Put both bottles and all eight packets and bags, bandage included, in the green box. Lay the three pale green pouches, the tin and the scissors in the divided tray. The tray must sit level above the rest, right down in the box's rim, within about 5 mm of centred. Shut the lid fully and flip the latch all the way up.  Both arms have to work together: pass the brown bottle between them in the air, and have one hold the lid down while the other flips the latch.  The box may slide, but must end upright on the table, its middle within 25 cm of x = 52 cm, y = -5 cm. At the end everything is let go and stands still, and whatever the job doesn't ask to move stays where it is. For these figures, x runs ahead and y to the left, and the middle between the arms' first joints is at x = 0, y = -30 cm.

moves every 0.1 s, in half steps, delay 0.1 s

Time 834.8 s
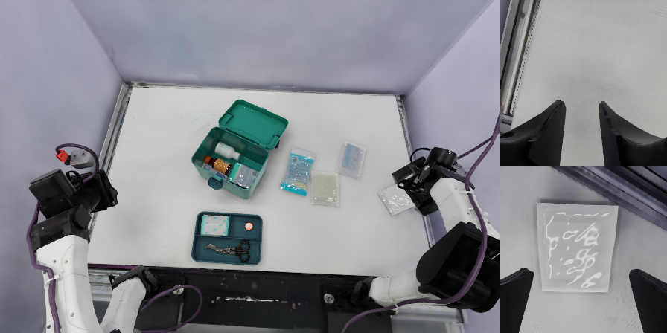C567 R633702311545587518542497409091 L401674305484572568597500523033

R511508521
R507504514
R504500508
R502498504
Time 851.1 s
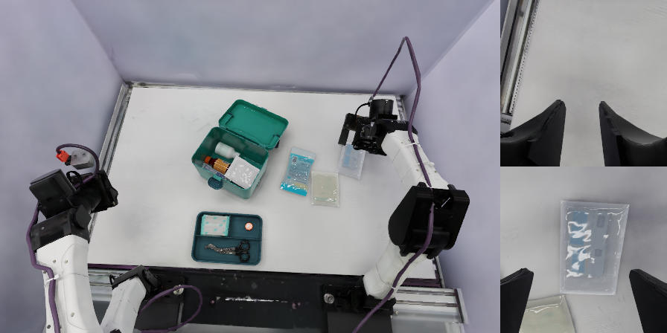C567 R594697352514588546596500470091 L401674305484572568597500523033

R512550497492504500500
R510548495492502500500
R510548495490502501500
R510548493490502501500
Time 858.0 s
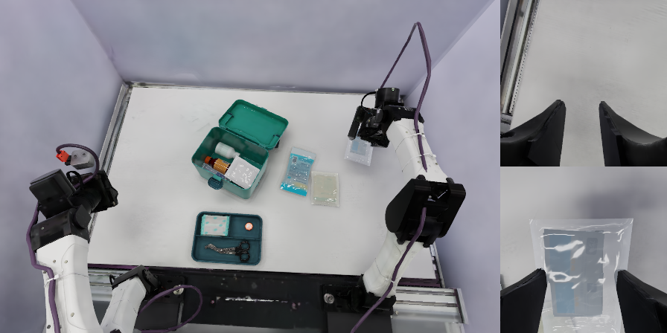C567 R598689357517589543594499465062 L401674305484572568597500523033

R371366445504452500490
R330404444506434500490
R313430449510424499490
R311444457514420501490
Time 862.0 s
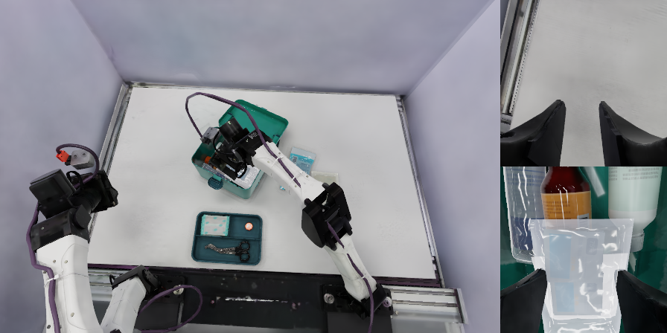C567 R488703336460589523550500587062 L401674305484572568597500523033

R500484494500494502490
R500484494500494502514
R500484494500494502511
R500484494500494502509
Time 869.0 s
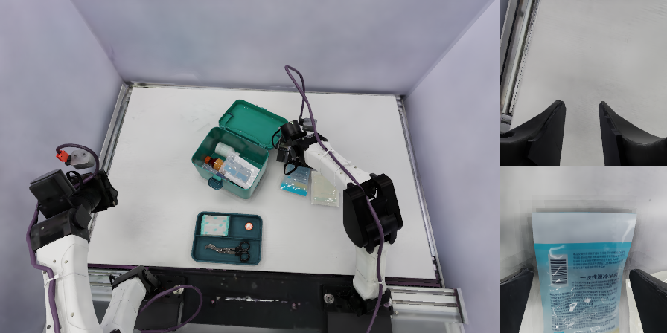C567 R548712345526587543595486472091 L401674305484572568597500523033

R503502510506502494500
R501502510506502496500
R501502510506502496500
R506500508506500496500
R514500505506500496500
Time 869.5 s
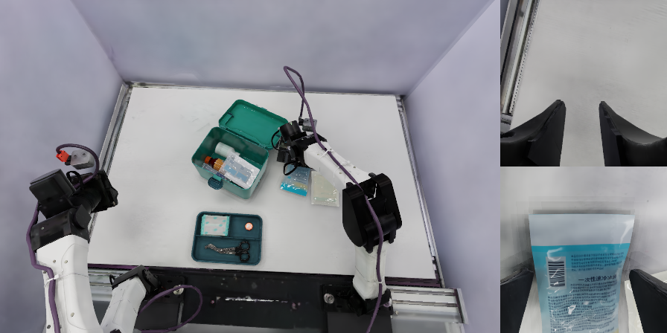C567 R548713345527586543595485471091 L401674305484572568597500523033

R516502503506500502500
R520506499506500506500
R518510495507500512500
R518514497507500518500
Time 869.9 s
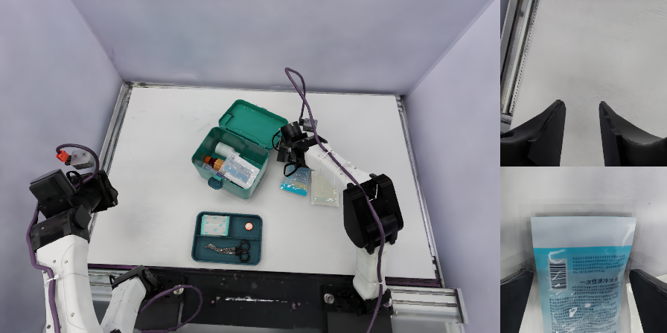C567 R548713346525585546595488471091 L401674305484572568597500523033

R518516497507500522500
R516518495507498524500
R514514495505498516500
R512510495502498508500
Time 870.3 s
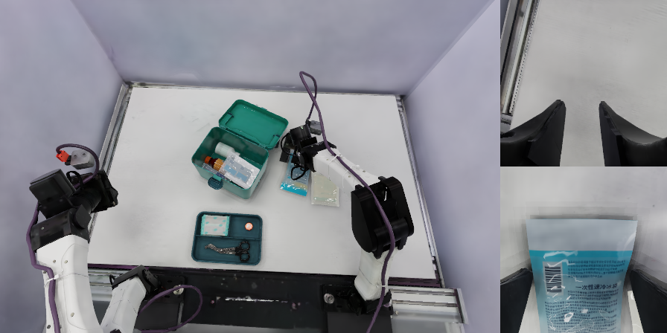C567 R549714346516585550595500470091 L401674305484572568597500523033

R508512494498498504460
R506512492498498502460
R506512492498498502460
R506512492498498502460
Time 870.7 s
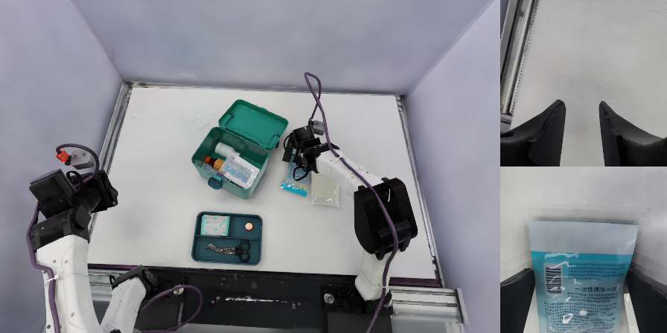C567 R550714346515585551595502469084 L401674305484572568597500523033

R504512492498498502460
R504512492
R504512492
R504512492
R504512492
R504512492
R504512492
R504512492
R504512492
R504474492
R504436492
R504384492
R504332494
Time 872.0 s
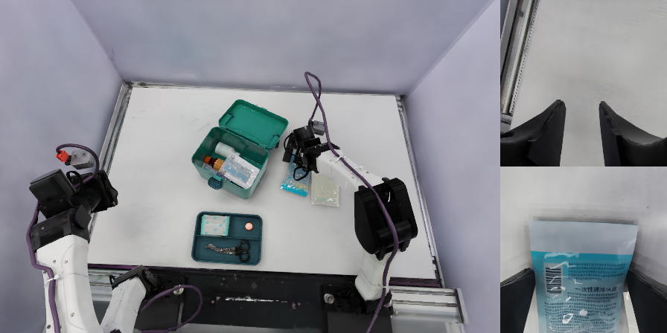C567 R551713344515587547595500470084 L401674305484572568597500523033

R500286506506498504490
R500266506510498503490
R492278492
R485300477
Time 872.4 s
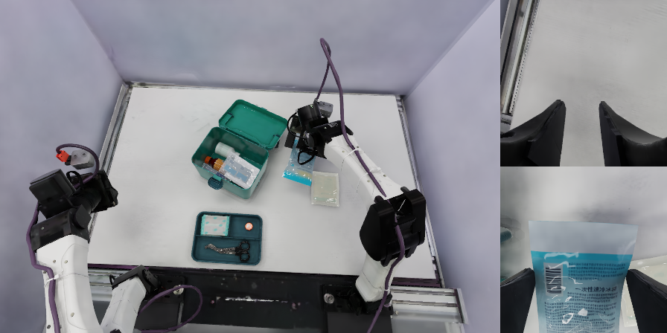C567 R549688349513585551595503470084 L401674305484572568597500523033

R458348464498476498490
R436398462500454494490
R401464458501432490490
R378486465505416490490
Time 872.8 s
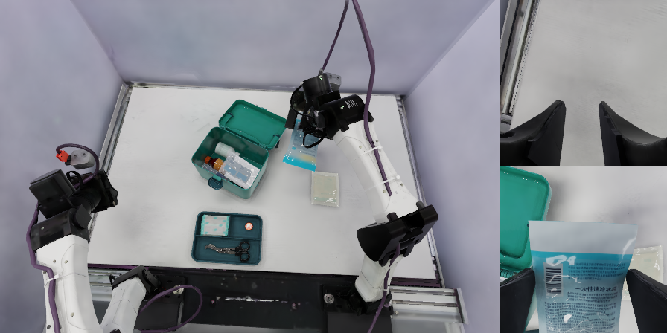C567 R542663348506583556598505483084 L401674305484572568597500523033

R361480480518408495490
R351474493526404499490
R344466501532404502490
R340460505536402506490
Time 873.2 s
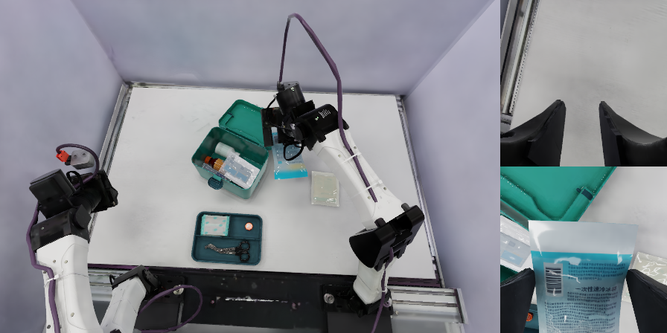C567 R525666343488583555598502519084 L401674305484572568597500523033

R340466507537402508490
R342472511537402508490
R344478513535410508490
R344474513535416512490
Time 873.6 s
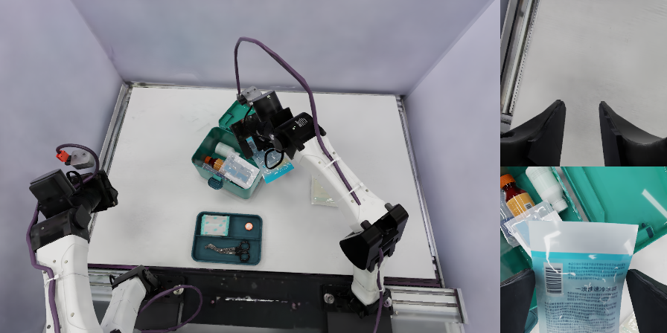C567 R505667341464578551581499559084 L401674305484572568597500523033

R350478509531430514490
R360484504527442516490
R384486505523456517490
R402484506521464517490
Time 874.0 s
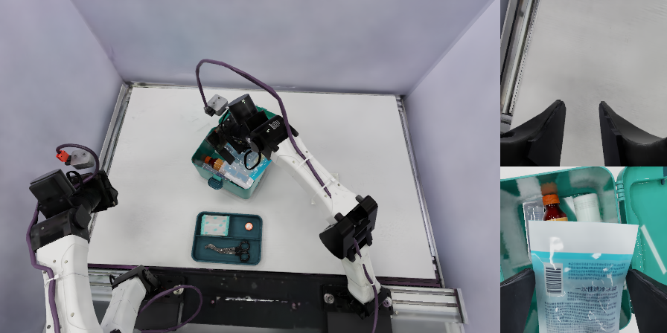C567 R486672341448574542560496580084 L401674305484572568597500523033

R432506508510474507490
R455526511502482500490
R468546508496486494490
R484568495487490489490
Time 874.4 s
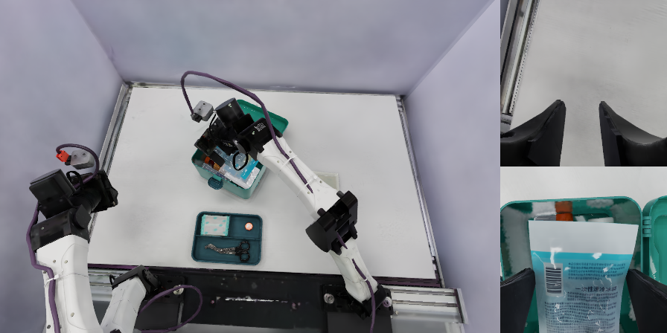C567 R478678343444574538552495585084 L401674305484572568597500523033

R489566489487490489490
R489550489490490493490
R485528491496490496490
R484512495498492500490
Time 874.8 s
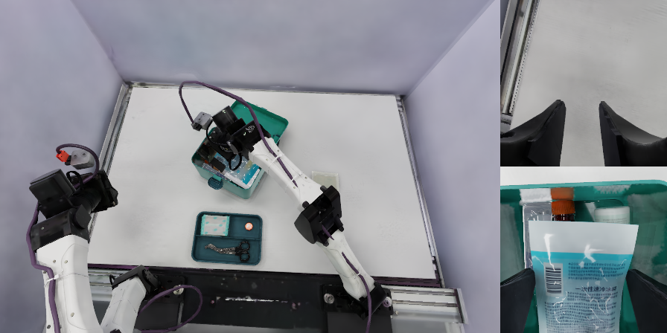C567 R479693343451582530551499586084 L401674305484572568597500523033

R484502495500492502490
R482500495502492502490
R484498495502492502490
R482496495502492504490
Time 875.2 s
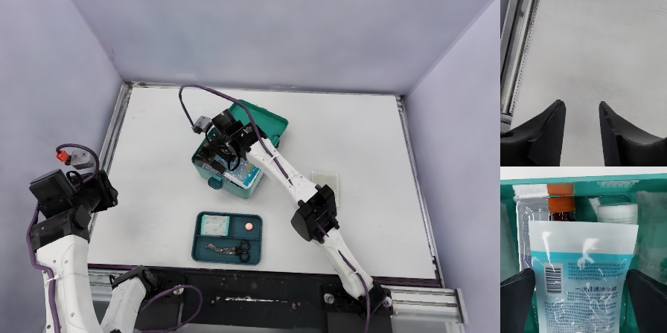C567 R479698342453584527551500586084 L401674305484572568597500523033

R482490497502492504490
R482484497504492504490
R482480497504492506490
R486482493504492506490
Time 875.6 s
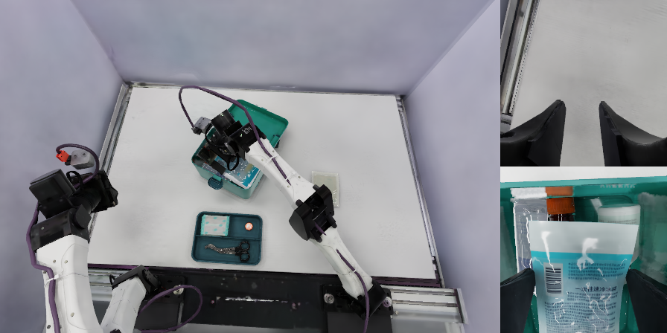C567 R479700343454585527551501586084 L401674305484572568597500523033

R486482493504492506490
R486482493504492504490
R486480493504492504490
R488480495502494504490
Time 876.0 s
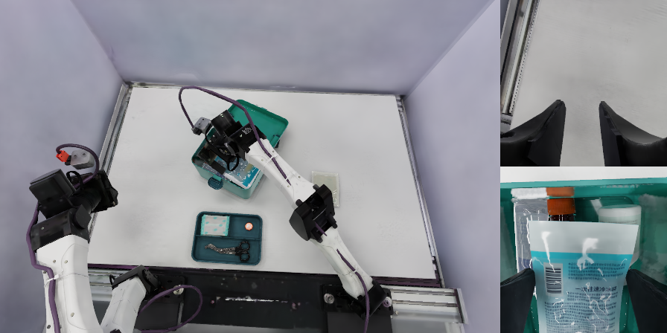C567 R479700342453584527550500587084 L401674305484572568597500523033

R488480495502496504490
R490482497
R496488502
R502492506
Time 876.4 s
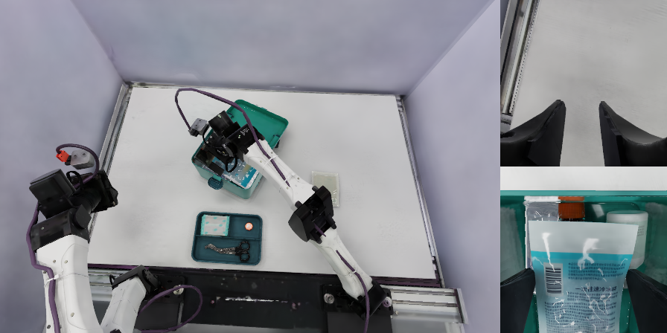C567 R476698341452584526547500588084 L401674305484572568597500523033

R504492508
R504496508
R506504506
R506506506
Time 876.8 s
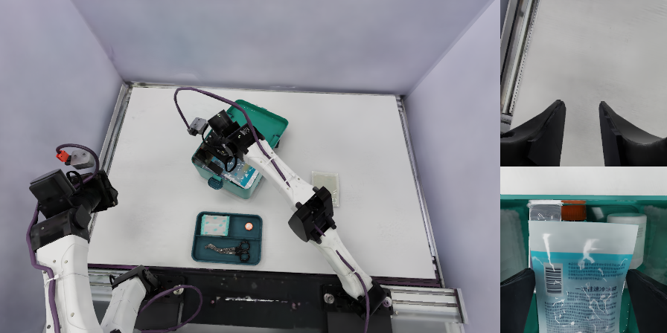C567 R476697341451583526547500588084 L401674305484572568597500523033

R504508504
R502508502
R502508502
R502508502
R502506502
R502506502
R502506502
R502506500
hold
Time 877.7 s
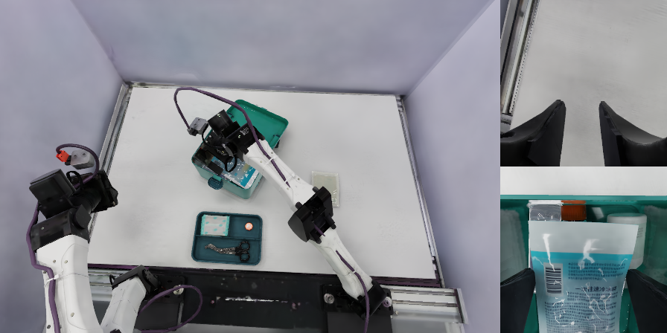C567 R476697341451583526547500588084 L401674305484572568597500523033

hold
hold
R502502500500500500514
R502502500500500500509
R500498502500500502508
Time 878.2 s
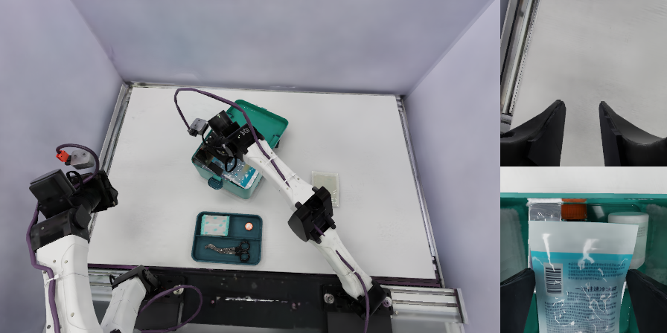C567 R476698341452584525547501588087 L401674305484572568597500523033

R498490504
R498486506
R498486502
R498484500
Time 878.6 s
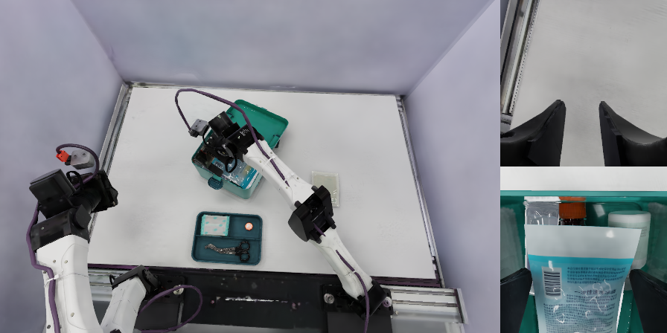C567 R477699341452584525548501588091 L401674305484572568597500523033

R498484500
R498484500
R496448500508500508500
R496412500513500513500
R496364500523500523500
R490326505534500530500
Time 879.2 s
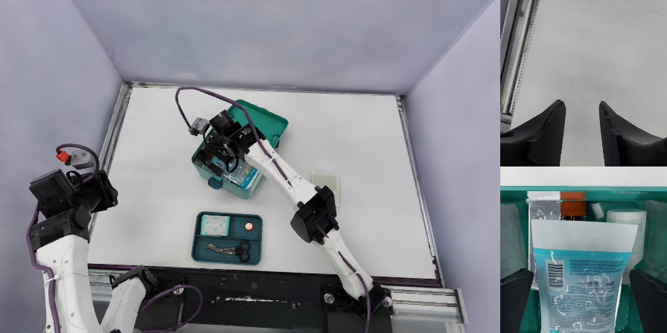C567 R477694341450582527548500588091 L401674305484572568597500523033

R528336502532512528500
R562356504525524523500
R614422499511542511500
R645470508502556502500
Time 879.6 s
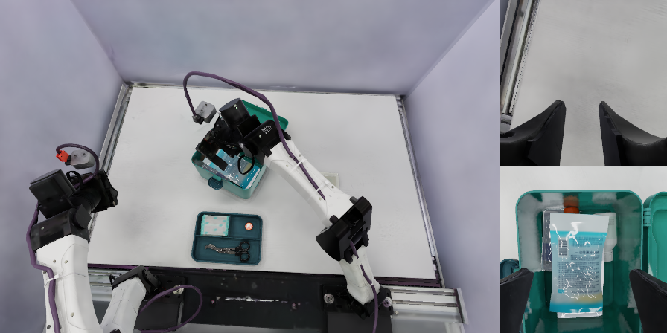C567 R483668338442571540552494585091 L401674305484572568597500523033

R661522507492570496500
R663550507488578497500
R661566505486582497500
R660568503488582497500
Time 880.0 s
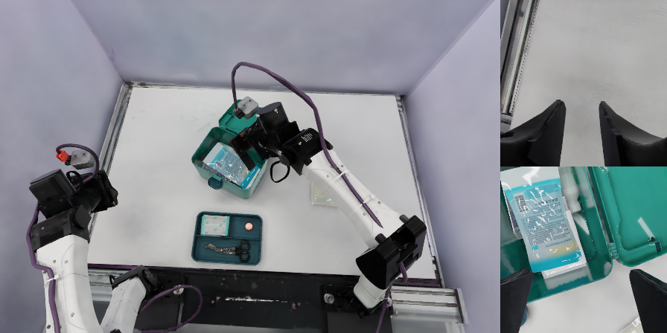C567 R508668336457573553575497566091 L401674305484572568597500523033

R661564505490584497500
R663562505490584497500
R656570503490582497500
R654578499488580497500
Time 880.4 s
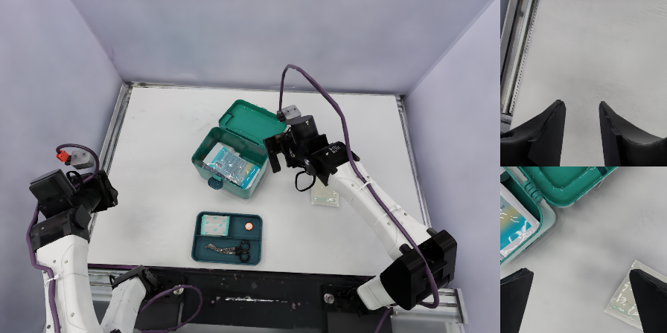C567 R534677334480578559594499533091 L401674305484572568597500523033

R632584498492562496500
R612584498494546496500
R586576501498530498500
R568566506502522498500
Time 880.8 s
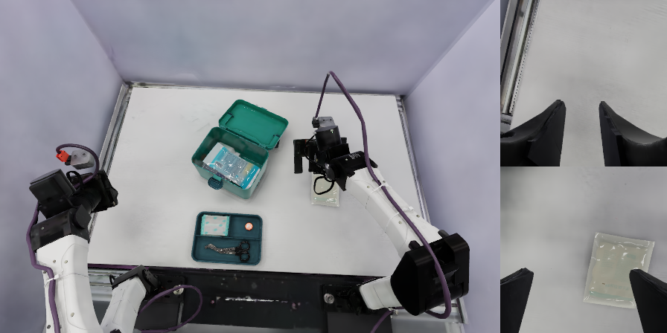C567 R554689332498582557600499504091 L401674305484572568597500523033

R551556509504516498500
R541550510502512498500
R533542510502510498500
R531538508500508498500
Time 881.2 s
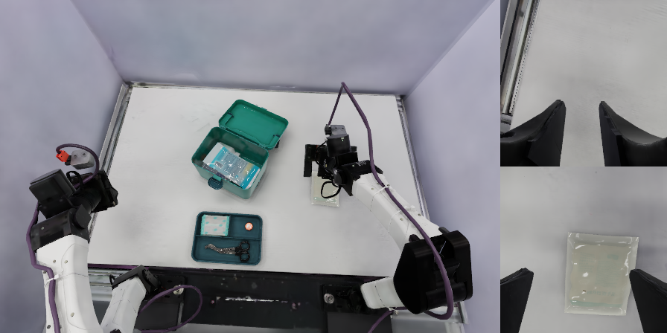C567 R563696331503582557600500495091 L401674305484572568597500523033

R524540505498506498500
R522540501496506498500
R516540501496504496500
R514538499496504496500
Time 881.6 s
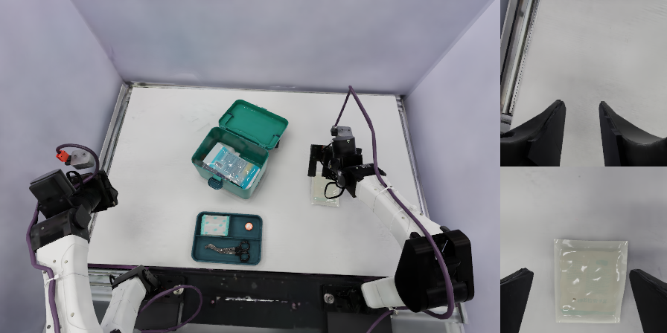C567 R567699332505581559600500492091 L401674305484572568597500523033

R510536499494502496500
R508534498494502496500
R506530500494500496500
R506530498492500496500
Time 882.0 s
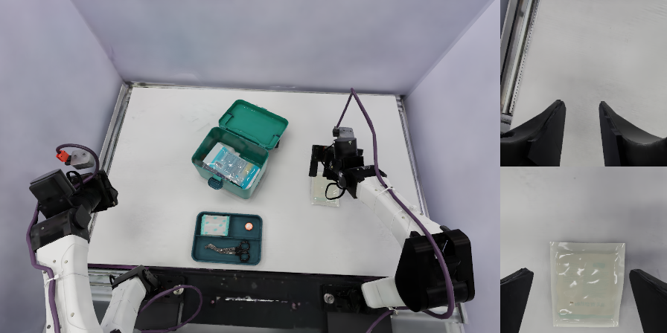C567 R568699332505580560600501491091 L401674305484572568597500523033

R504530496492500496500
R506530496492500494500
R504530496492500494500
R504526496492500496500
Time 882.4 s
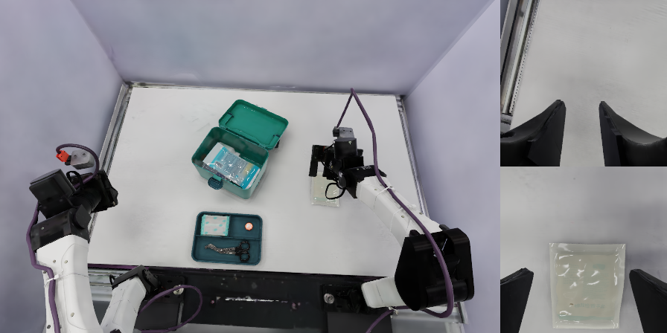C567 R568701332505581559600501490091 L401674305484572568597500523033

R502514496
hold
hold
R502496500
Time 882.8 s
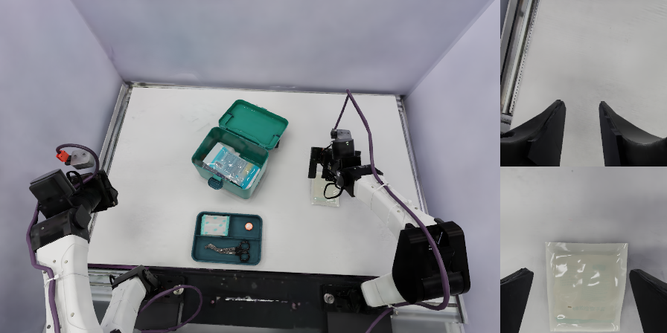C567 R568704332505582557600500491091 L401674305484572568597500523033

R502496500
R502496500
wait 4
R508510500503502512500
R516524501503502524500
R516534499504502530500
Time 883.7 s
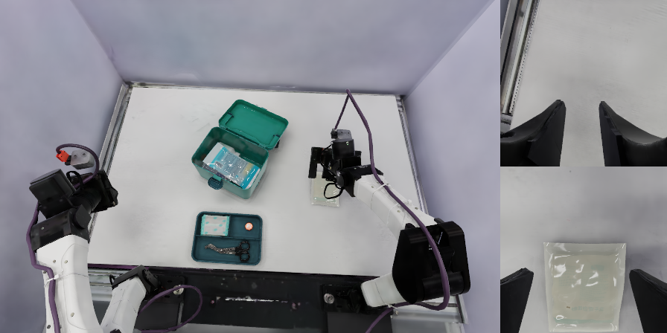C567 R569704332505582557599500490091 L401674305484572568597500523033

R510538501506502532500
R492530508507498524500
R483528511507496518500
R481526511507496514500
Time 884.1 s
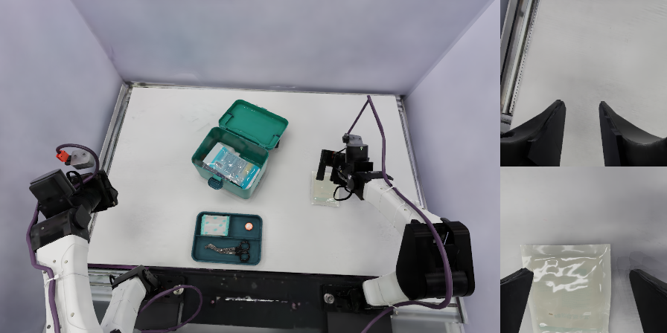C567 R574709331500582557599510486091 L401674305484572568597500523033

R484528507505496510500
R486522505503498510500
R486516505502498508500
R480510505502498508500
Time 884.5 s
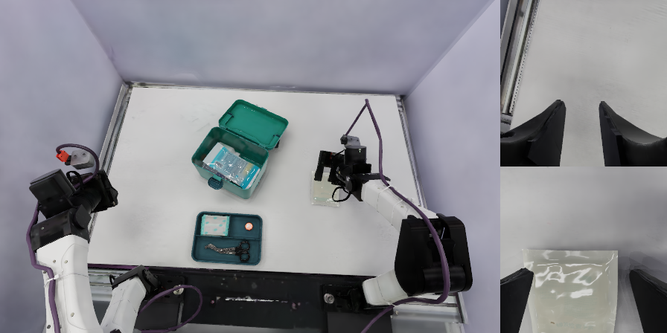C567 R573711331498582558599512487091 L401674305484572568597500523033

R474508503502498508500
R472512504500498502500
R472514504500500498500
R472518504499500490500
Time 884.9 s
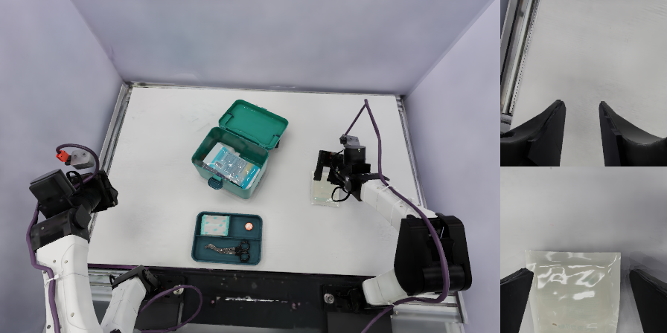C567 R571712331497582558599511489091 L401674305484572568597500523033

R480518505499502484500
R488516509501502478500
R493514510501504476500
R495512510499502482500
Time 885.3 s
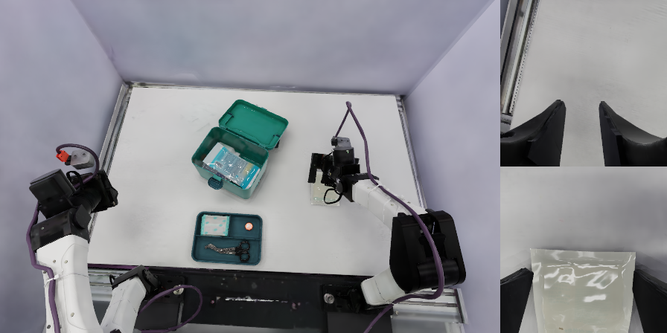C567 R569714331505582557599501489091 L401674305484572568597500523033

R494508508499502490500
R498506506500502496460
R498508502500502498460
R498508502498502498460
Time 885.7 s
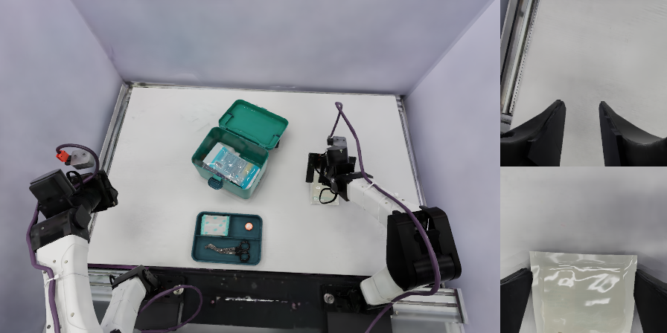C567 R569714332508582557599498489090 L401674305484572568597500523033

R498508502498502498460
R498508502498502498460
R498508500
R498508496
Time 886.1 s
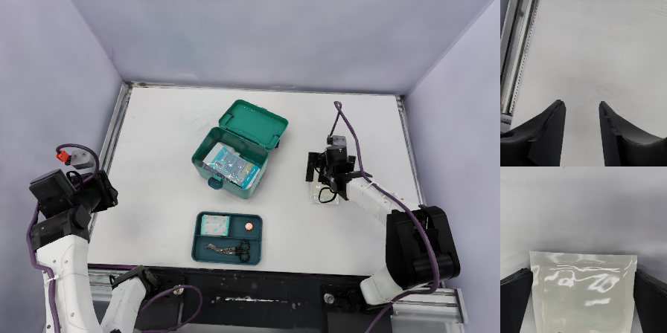C567 R569714333509581558599497489090 L401674305484572568597500523033

R498508496
R498508494
R498508494
R498508494
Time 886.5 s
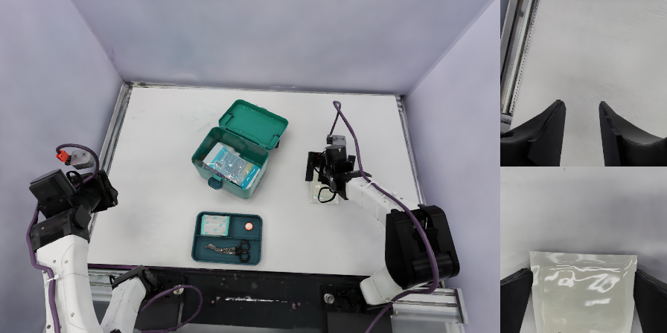C567 R569714333510581558599497488090 L401674305484572568597500523033

R500508494
R498508494
R500468494
R500426492
R500372494
R498318500
R492278506510498503490
